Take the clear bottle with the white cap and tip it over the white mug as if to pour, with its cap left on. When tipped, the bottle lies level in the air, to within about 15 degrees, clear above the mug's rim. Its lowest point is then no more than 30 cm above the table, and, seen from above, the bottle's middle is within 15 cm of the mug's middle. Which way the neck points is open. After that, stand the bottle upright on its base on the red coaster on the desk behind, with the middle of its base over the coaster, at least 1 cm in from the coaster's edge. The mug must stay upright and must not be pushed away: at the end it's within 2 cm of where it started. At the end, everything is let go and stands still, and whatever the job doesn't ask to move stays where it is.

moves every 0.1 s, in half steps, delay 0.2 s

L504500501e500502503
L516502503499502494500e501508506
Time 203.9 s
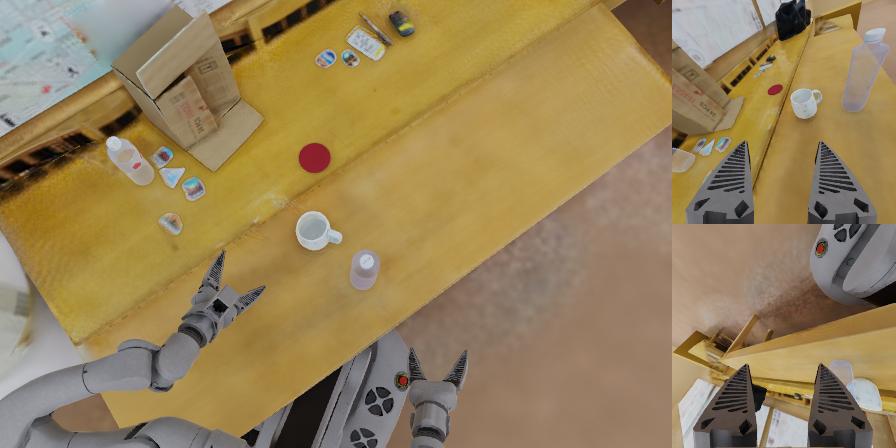C575 R560853267522565572404525507119e569834150 L443844316529565570574531440119e341784227

L532504505499504489500e501516508
L546502513500504484500e503522515
L560500515499506482500e506528525
L574498516499508479500e506534531
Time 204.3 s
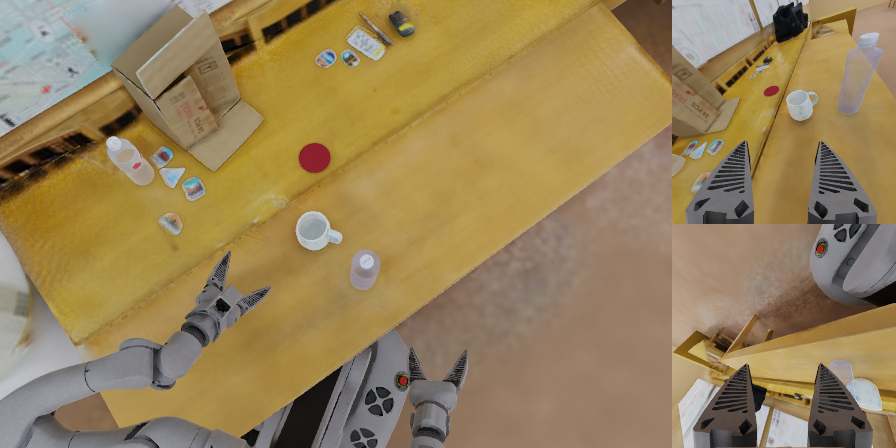C575 R560853267522565572404525507119e569834150 L448846316535564568574526438119e341787229

L583494518502510476500e509536533
L592488517504512475500e509538533
L594488511504514475500e512538536
L598482509504516475500e516538538
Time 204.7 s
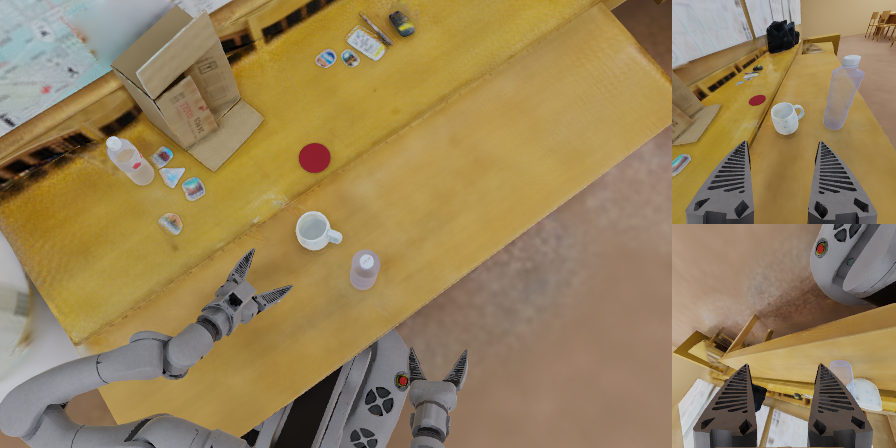C575 R560853267522565572404525507119e569834150 L464848317549559564572513432119e343793236

L598482502503518477500e517536539
L597478498506520479500e517534539
L590478493508520481500e517530537
L581480488507518482500e517526534
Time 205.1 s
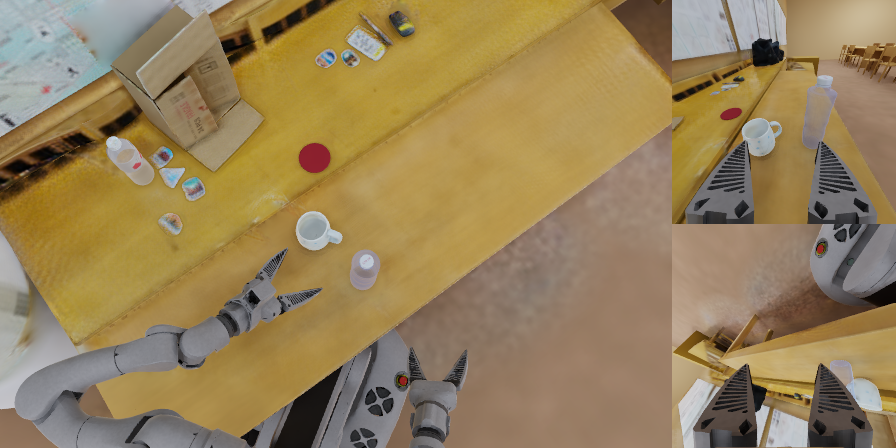C575 R560853267522565572404525507119e569834150 L484847316566550557564503423119e346801243

L572482483507518485500e516522531
L562482483507516488500e514518527
L551486484506514489500e512514523
L537486489506510492500e509510517
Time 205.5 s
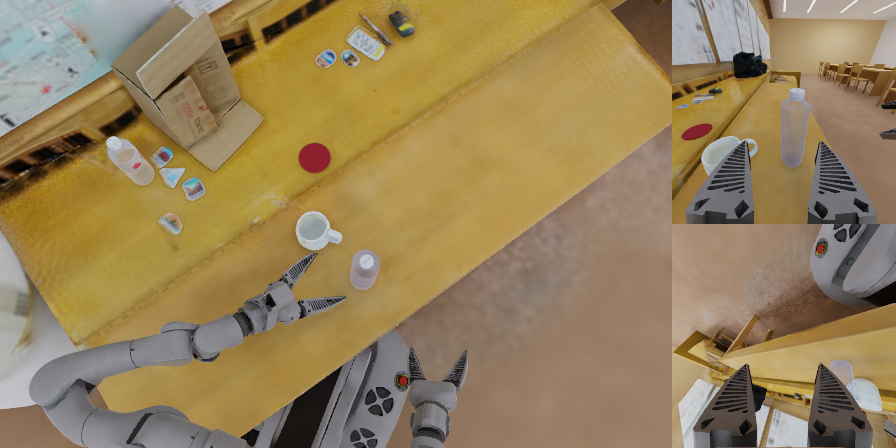C575 R560853267522565572404525507119e569834150 L499846311577541549554499416119e349806249

L521490493504506495500e507504511
L508492499e503500505
L503496503
hold
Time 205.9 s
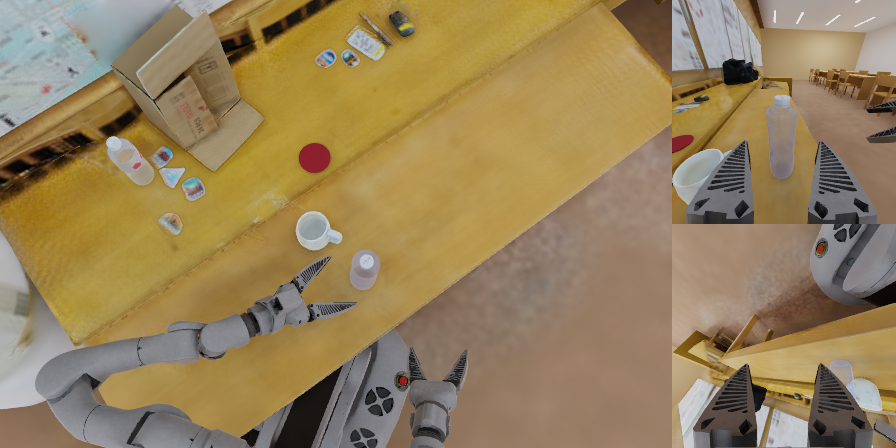C575 R560853267522565572404525507119e569834150 L504844309581537546549499413119e350807252

hold
hold
hold
L511504506
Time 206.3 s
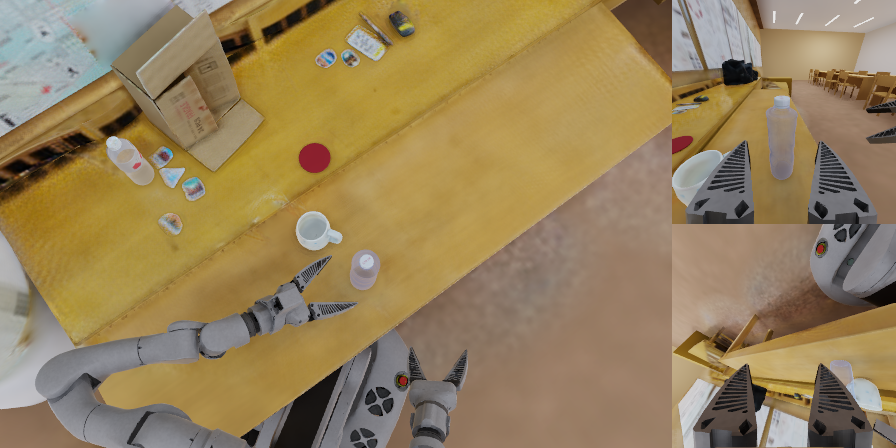C575 R560853267522565572404525507119e569834150 L504844309581537546549500413119e351807253

L518508512
L522502520
L524500522e522530530
L525498523e524540524
L522500523
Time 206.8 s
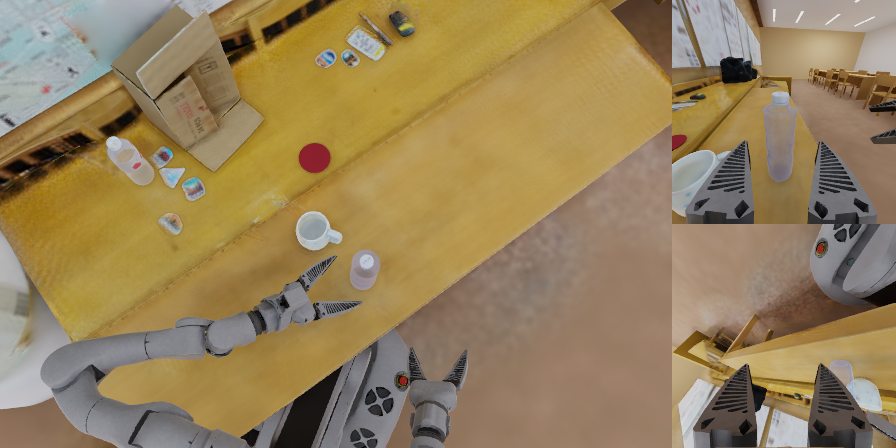C575 R560853267522565572404525507119e569834150 L509847311581537545549499413119e354809258

L522500523
L518502519
L518502519503498500488
L520506516502500501489
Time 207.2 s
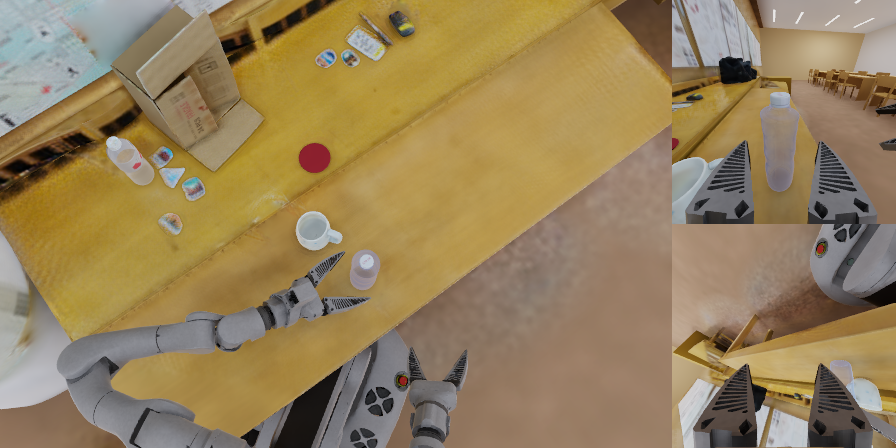C575 R560853267522565572404525507119e569834150 L513848314581537545549499413119e358815263

L522506518502500501495
L522506520
L523506519
L523506519
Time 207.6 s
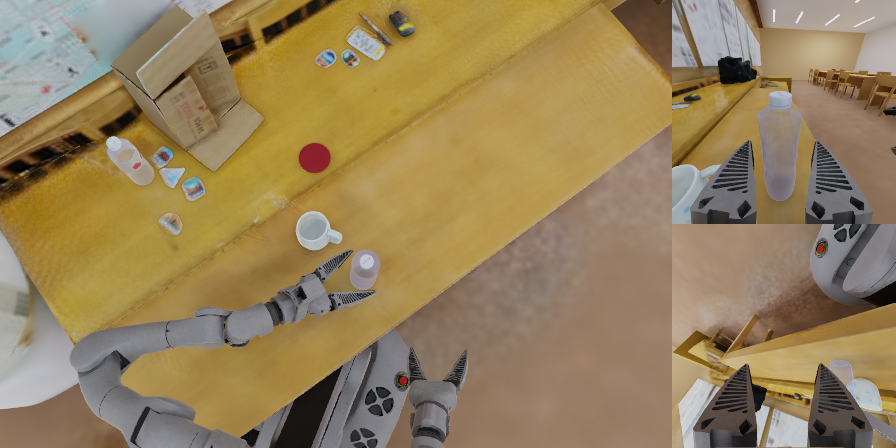C575 R560853267522565572404525507119e569834150 L518851316581537545549499413106e363820266

L523506519
L519506515
L508502509502500501460
L502500504502500501460
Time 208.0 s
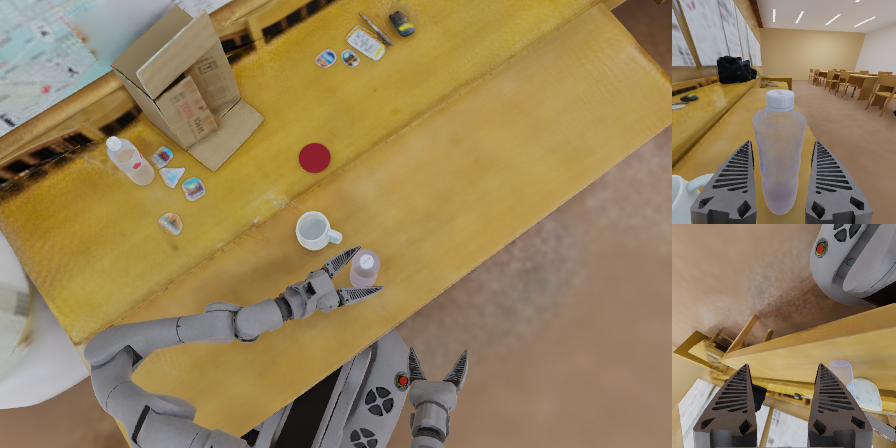C575 R560853267522565572404525507119e569834150 L522852319581537545549499413106e367824269

L499502502500500500460
L499504502500500500460
L498504499500500500460
L498502499499500502460
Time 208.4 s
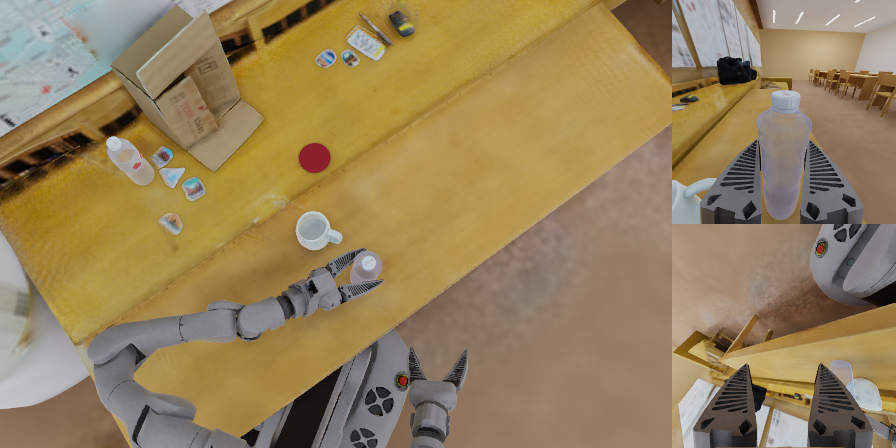C575 R560853267522565572404525507119e569834150 L523852320581536546549500413081e368825270

L498486499
L498468499
L501434498
L503412500
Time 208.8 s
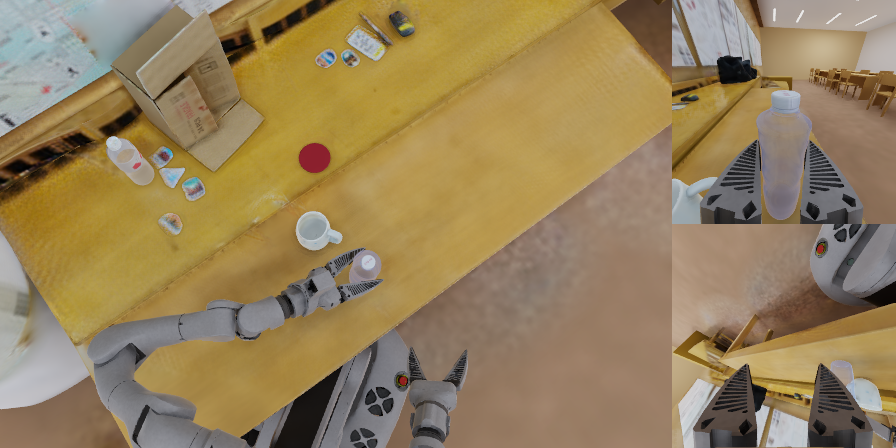C575 R560853267522565572404525507119e569834150 L522850320581537546549499413081e368824271

L504406501
L504408501
L503442500
L503472500
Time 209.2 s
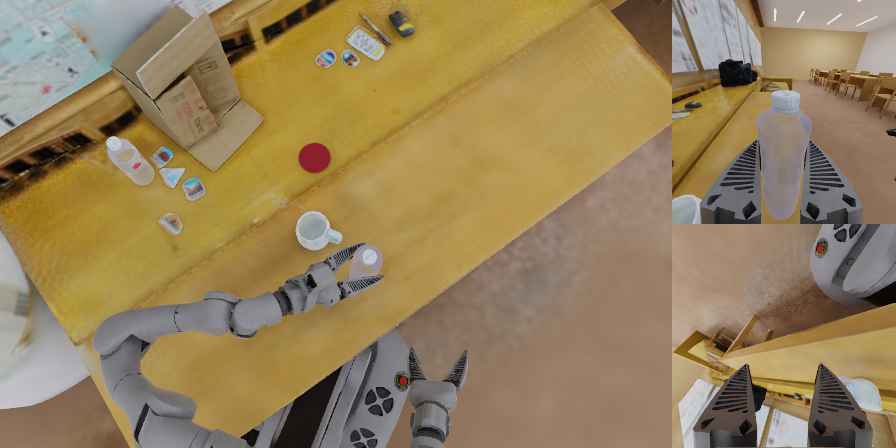C575 R560853267522565572404525507119e569834150 L522834320581538545549499413081e370821275

L503494497
L501498496
L501500496
L501500496
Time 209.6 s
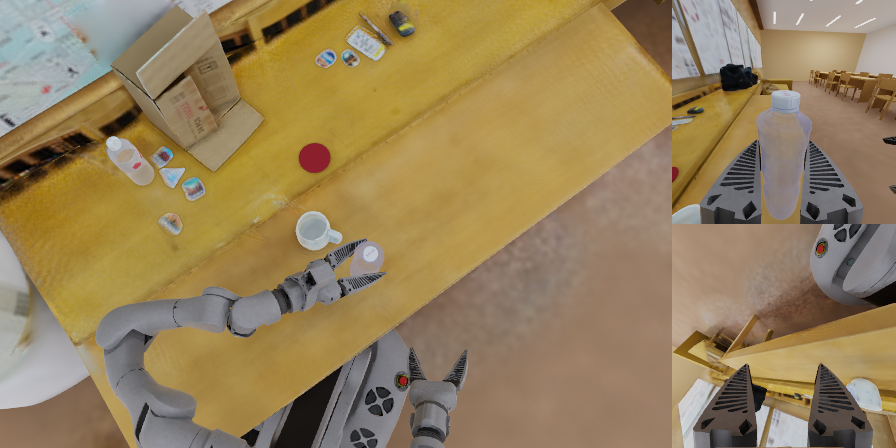C575 R560853267522565572404525507119e569834150 L522830320581537546549500413081e372820278

hold
hold
hold
hold
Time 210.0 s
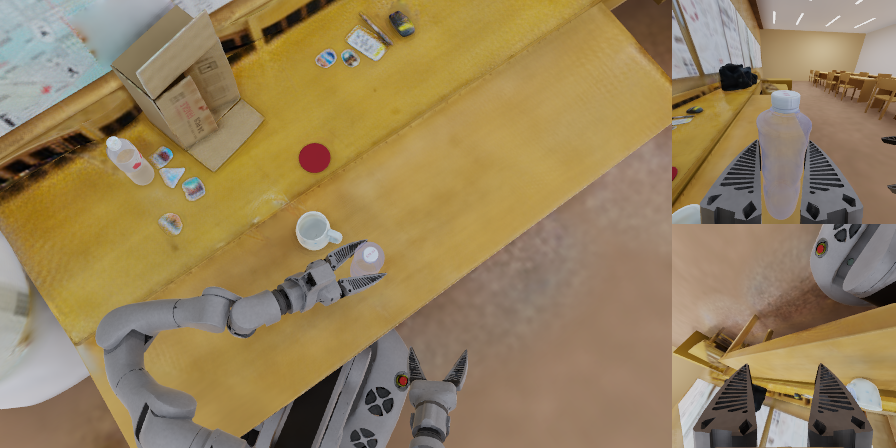C575 R560853267522565572404525507119e569834150 L522830320581537545549500413081e372821277

L503496497495498496490e501506496
L509484492484496485490e503518490
L517466488465492470490e503534480
L517458495447486457490e505548468
L504454514433478449490e507560457
L485464534420472446490e507566444
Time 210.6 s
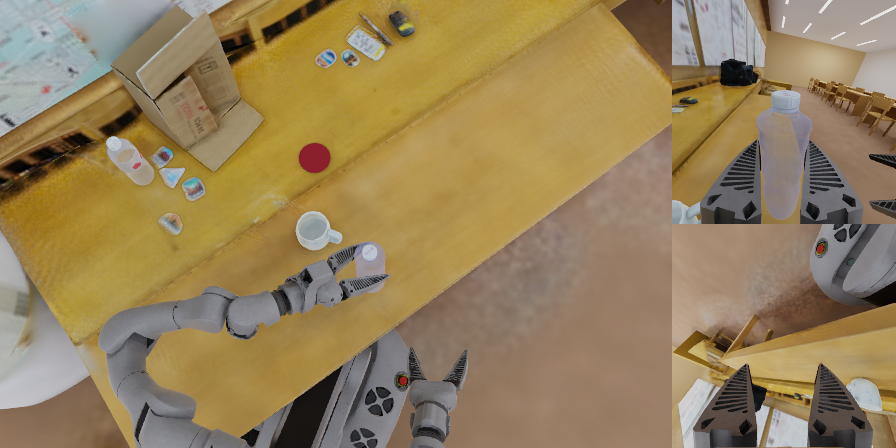C575 R560853267522565572404525507119e569834150 L525824318585532542551472418080e372826273

L466486555412468447490e507566434
L447512570408464449490e508564427
L431542573408462455490e504556421
L428566565412466460490e503548423
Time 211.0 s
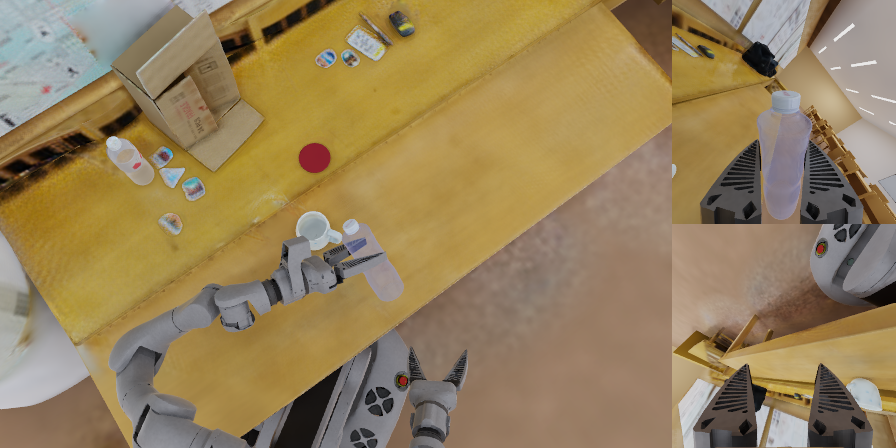C575 R560853267522565572404525507119e569834150 L518819328586525544542417463080e373838262

L432576550424470467490e504538431
L444570535439476477490e503526446
L465548518462486487490e502516466
L485524509484494495490e501506486
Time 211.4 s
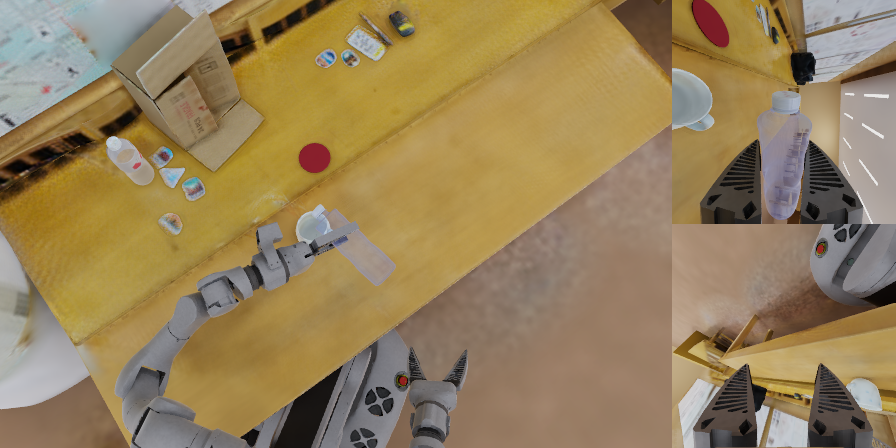C575 R560853267522565572404525507119e569834150 L505831338584529546523405519080e374845250

L495508503
L497502503
L498500506
L499502504
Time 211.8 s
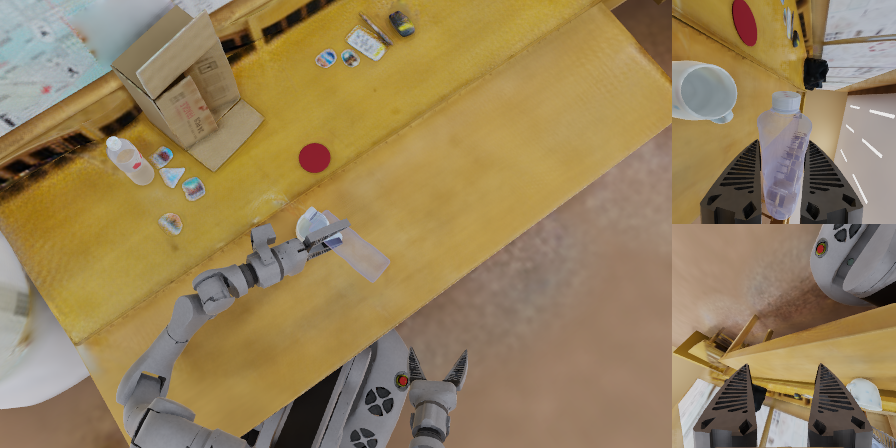C575 R560853267522565572404525507119e569834150 L503834339583531546521406526080e374847247

L499502504
hold
hold
hold
hold
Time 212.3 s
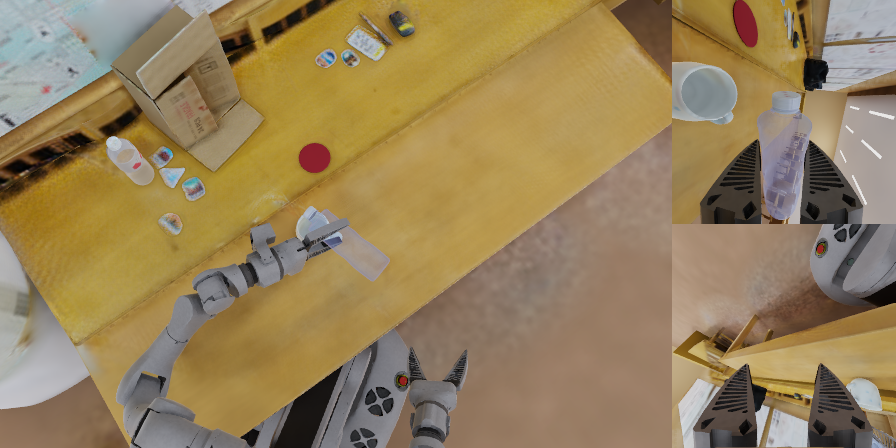C575 R560853267522565572404525507119e569834150 L503834339583531547520406526080e374847248

L501498506504500501490e500500503
L503496518511500506490e502496514
L509492533523500513490e505490532
L517486549535502520490e507484546
L520482562544504525490e508478560
L518480573550506530490e509470569
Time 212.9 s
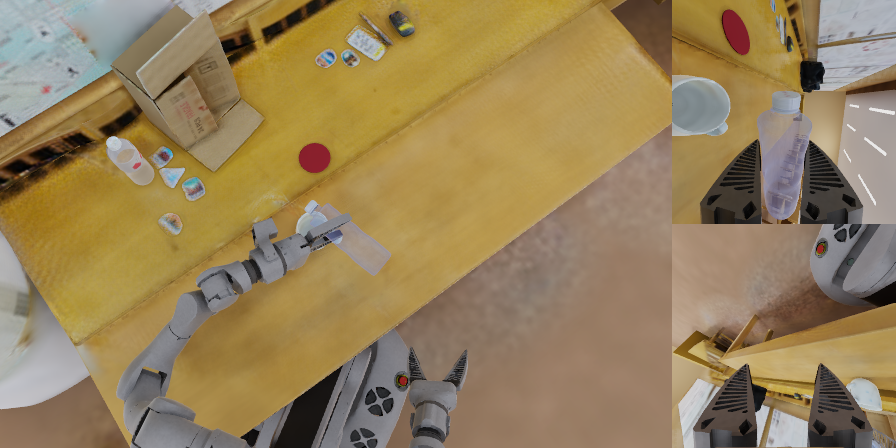C575 R560853267522565572404525507119e569834150 L505833345580531551528405514080e375845253

L517484581554506538490e510462574
L514486588557506543490e512454578
L503486595558506549490e510446574
L491494601556504552490e509442572
